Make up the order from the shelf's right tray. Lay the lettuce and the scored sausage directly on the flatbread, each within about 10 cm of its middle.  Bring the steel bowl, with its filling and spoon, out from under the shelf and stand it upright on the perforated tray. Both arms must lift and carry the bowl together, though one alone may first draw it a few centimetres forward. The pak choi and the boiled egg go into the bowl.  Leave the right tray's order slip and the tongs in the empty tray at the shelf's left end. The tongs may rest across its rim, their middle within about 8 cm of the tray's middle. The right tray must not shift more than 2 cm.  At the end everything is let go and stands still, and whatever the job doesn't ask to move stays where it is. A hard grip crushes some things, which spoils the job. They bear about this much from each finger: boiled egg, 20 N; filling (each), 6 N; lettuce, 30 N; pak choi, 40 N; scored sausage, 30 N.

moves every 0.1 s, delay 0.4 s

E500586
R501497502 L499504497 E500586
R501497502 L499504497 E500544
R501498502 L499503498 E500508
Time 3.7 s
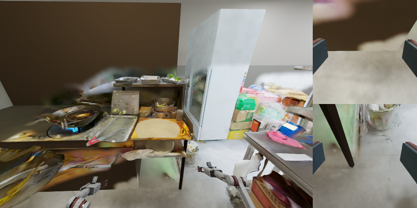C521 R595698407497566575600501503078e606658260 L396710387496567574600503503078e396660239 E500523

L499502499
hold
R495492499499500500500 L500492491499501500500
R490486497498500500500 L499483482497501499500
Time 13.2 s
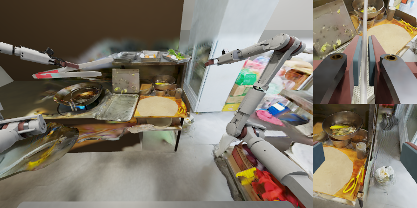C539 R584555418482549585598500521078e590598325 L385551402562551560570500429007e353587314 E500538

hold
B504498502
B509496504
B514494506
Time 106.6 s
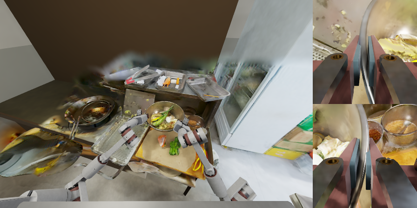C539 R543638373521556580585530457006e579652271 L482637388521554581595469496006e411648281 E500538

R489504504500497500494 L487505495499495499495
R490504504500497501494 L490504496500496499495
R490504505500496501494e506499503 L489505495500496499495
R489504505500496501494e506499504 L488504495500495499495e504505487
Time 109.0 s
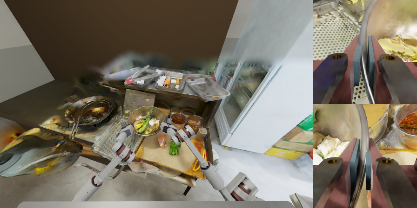C539 R514650384491556582595530490006e584651275 L452649376490554583590469530006e410657259 E500538

R487504504500496501494 L490505495500495499495
R487504505500496501494 L490505495500495499495
R488503505500497500494 L491504496500496499495
R489503504500497500494 L491505496500496499495
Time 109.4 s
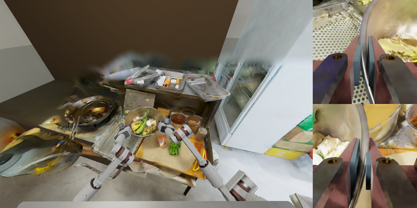C539 R509652386486556582595530496006e584650277 L447651374485554583588469536006e410657256 E500538

R488504504500496501494 L490505496500495499495
R487505505500496501494 L490504496500495499495
R487504505500497500494 L490504496500496499495
R489503505500497500494 L491504496500496499495
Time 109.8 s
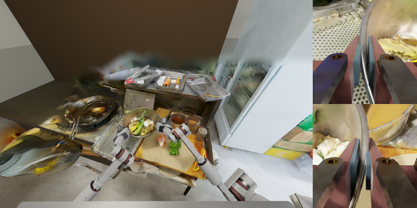C539 R504654387481556581595530502006e584649278 L443653372480554582586469541006e410658254 E500538

R488503504500496501494 L491504496500495498495
R488503504500497501494 L490505496501495499495
R487503505500497500494 L491505496501496499495
R487504505500496501494 L491505495500496499495
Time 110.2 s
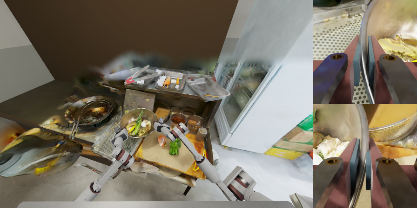C539 R499656389476556579595530507006e584648280 L439654371476555580584470546006e410658252 E500538

R488503504500497501494 L491504496500496499495
R488503504500497500494 L491504497500496499495
R487504504500496500494 L491504496500495499495
R487504505500496501494 L491504496500495499495
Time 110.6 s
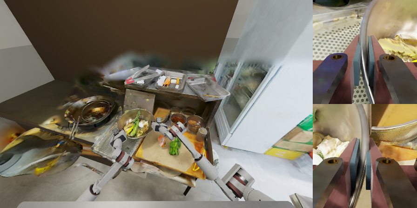C539 R493658391471556578594530513006e583647282 L435657369471554579580469551006e410659249 E500538

R487503505500497501494 L491504496501496499495e495500500
R489503504500497500494 L492504497501496499495e493500501
R488503504500497500494 L492504497500496499495
R487504504499497501494 L491504497500496499495
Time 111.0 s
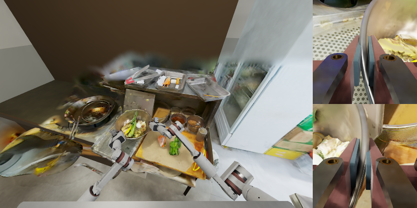C539 R488660393467556576593531518006e583646284 L431658367467555577578469555006e410659248 E500538

R487504504499497501494 L491504497500496499495
R488505504500497500494 L491505496500495499495
R488504504500497500494 L492505497501496500495
R490505503 L494506498501497499495
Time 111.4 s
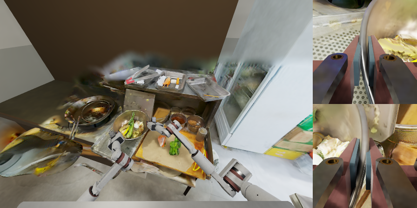C539 R483662394463556574592530523006e582645286 L427660366463555575574469559006e409659247 E500538

R492506503500499501494 L494507498
R492507501 L494507498500498500495
R493506501500499501494 L495507498500497499495
R494506502499498501494e502496505 L496506499
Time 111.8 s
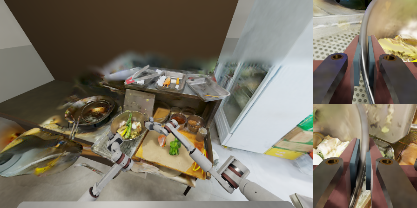C539 R478664396459556572591530528006e580643289 L424663365459555573571469563006e408659246 E500538

R495505502e502496506 L496505499501498499495
R497504502 L497505499
R497505500 L498506500
R498505500 L498505500
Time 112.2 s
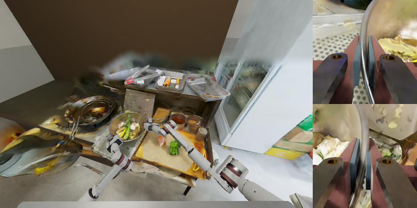C539 R475667397458556571590530530006e579643289 L421665364457555572570470565006e407659244 E500538

R498504500 L498505500
R498504500 L499504500
R498504500 L499504500
R498504500 L499504500
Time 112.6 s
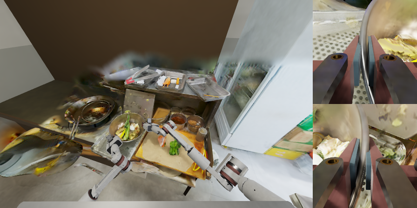C539 R474669397457556571590530531006e579642290 L420668364457555572569468565006e407659243 E500538

R499503500e503498504 L499503500
R499503499e504498504 L498503499
R499503500 L498504499
R498503500 L499504500
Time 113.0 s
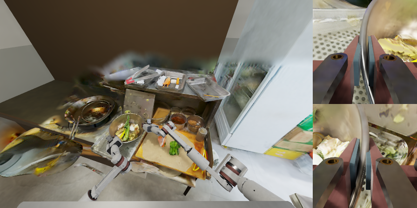C539 R473671397457556571590530531006e579642290 L420670364457555572569468566006e406659243 E500538

R498503500 L499504500
R499504500 L499504500
R499504500 L499504500e495499503
R499502500 L499502500e496499504
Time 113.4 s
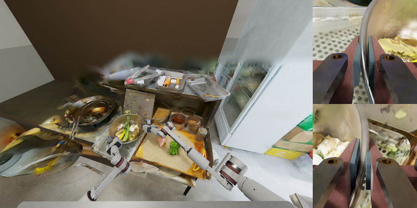C539 R472673397457556571590530531006e579642291 L419671364457555572569469565006e405659242 E500538

hold
hold
hold
R500501500500500501533 L501501500500499500534
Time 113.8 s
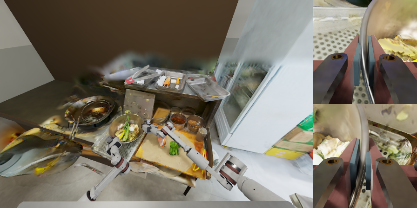C539 R472673398456555571590530532006e579642291 L419671365457554572569468565006e404659242 E500538

R500500500500500500533 L501501500500499500534
R499500499499501500526 L501500500500499498527
R499499500500500501508 L500499500500499499508
hold
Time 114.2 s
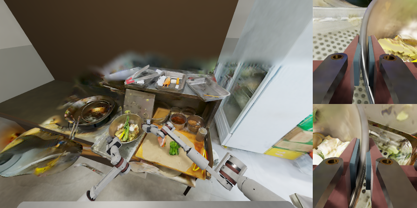C539 R472673398456555571590530532009e579642291 L419672365456554572569469565008e403659242 E500538

hold
hold
R505490497 L500491494
R509480494 L501481489
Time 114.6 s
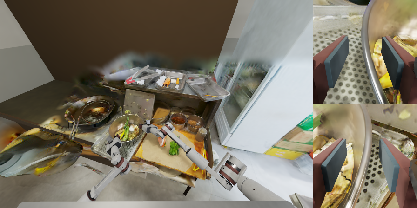C539 R471673398456555571590531532037e579642291 L419672364456554572569469565037e404659242 E500538

R512468491 L504470485
R514462488 L505463482
R511465490 L506465486
R507470493 L506470490
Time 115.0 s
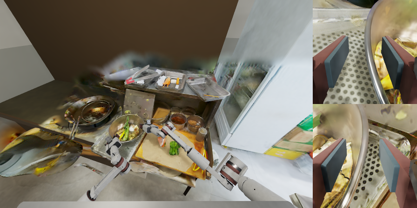C539 R473671397456555571590530532037e580642291 L418670363456554571568469566037e404659242 E500538

R503484496 L504483496
R500494500 L502495500
hold
hold
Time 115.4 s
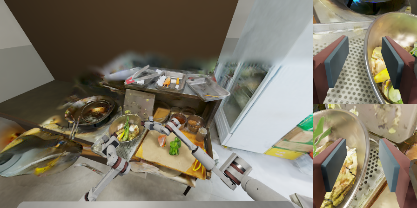C539 R478658392456555571590530532037e584642291 L420656356456555571568469566037e408660243 E500538

hold
hold
hold
hold
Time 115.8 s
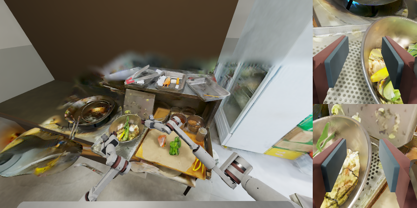C539 R478654392456555571590531532037e584641292 L421653356456554571568468566037e410659244 E500538

hold
hold
hold
hold
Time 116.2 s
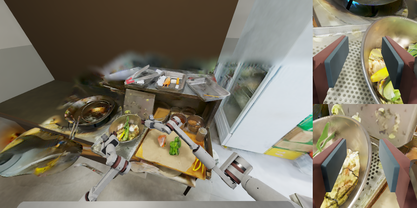C539 R478654392456555571590531532037e584641292 L421653356456554571568469566037e410659244 E500538

hold
hold
hold
hold
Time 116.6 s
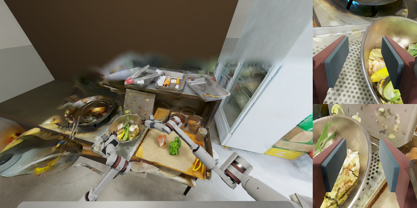C539 R478654392456555571590531532037e584641292 L421653356456554571568469566037e410659244 E500538

done
